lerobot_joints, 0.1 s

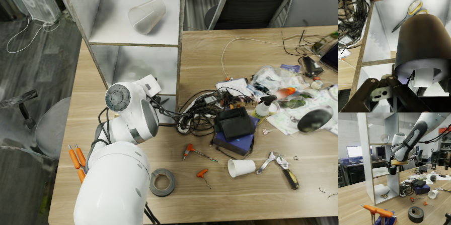R joints 10 13 -8 -120 -22 164 36, 700 27 375, 52 -11 -85, 23 97 2, 59. Camera 225 -68 1155, 46 1 -89, 1 -100 0
{"j1.pos": 10.3, "j2.pos": 13.2, "j3.pos": -8.5, "j4.pos": -120.3, "j5.pos": -21.5, "j6.pos": 164.5, "j7.pos": 36.1, "grip.pos": 67}

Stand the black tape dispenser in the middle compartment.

{"j1.pos": 13.8, "j2.pos": 27.7, "j3.pos": -10.4, "j4.pos": -99.1, "j5.pos": -21.7, "j6.pos": 158.4, "j7.pos": 41.4, "grip.pos": 21}
